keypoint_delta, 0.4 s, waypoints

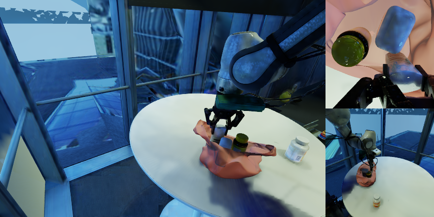R 228 358 498, 0 100 -1, -99 0 11, 44. Camera 458, 1 47 88, 100 -3 0

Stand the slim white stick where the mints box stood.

R501392495460501504541501495
